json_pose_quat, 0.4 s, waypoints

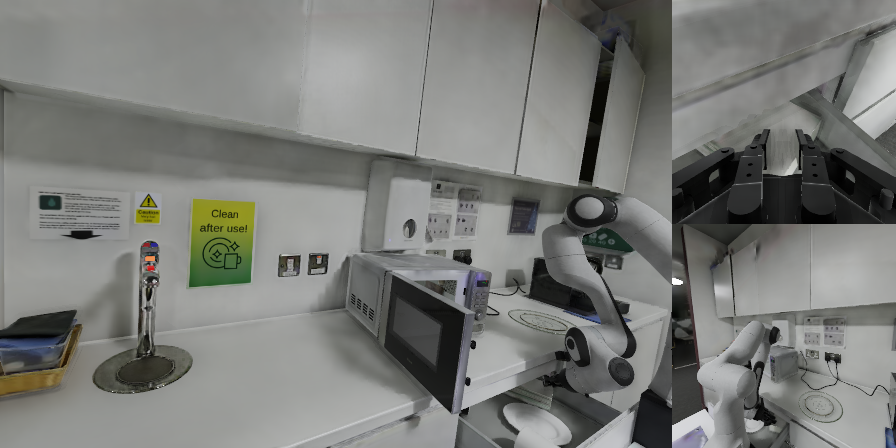R 302 50 -110, 65 -46 -60, -57 -82 0, 24. Camera -194 1327 489, 84 -53 -10, -52 -85 10
{"arm": {"position": [0.302, 0.050, -0.110], "rotation": [0.136, 0.853, -0.269, 0.426], "gripper": 0.024}}

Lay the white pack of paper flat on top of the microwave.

{"arm": {"position": [0.312, 0.028, -0.116], "rotation": [0.135, 0.852, -0.260, 0.435]}}
